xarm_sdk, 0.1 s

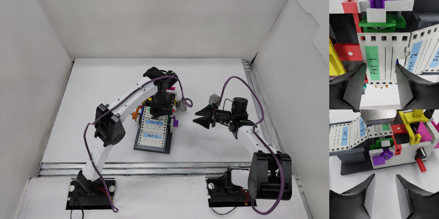R 275 -164 161, 31 93 -18, 95 -32 -1, 32. L 322 13 138, -2 -14 -99, -99 16 0, 50. Camera -170 -14 946, 53 -1 -85, -1 -100 0
right.set_servo_cartesian([275.2, -164.3, 161.1, -177.1, -79.9, 68.6])
right.set_gripper_position(292)
left.set_servo_cartesian([322.1, 13.3, 137.6, 179.9, -8.1, -99.1])
left.set_gripper_position(454)

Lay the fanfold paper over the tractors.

right.set_servo_cartesian([275.2, -164.3, 161.1, -176.4, -79.8, 68.0])
right.set_gripper_position(296)
left.set_servo_cartesian([324.3, 14.2, 125.6, 180.1, -7.7, -98.8])
left.set_gripper_position(391)
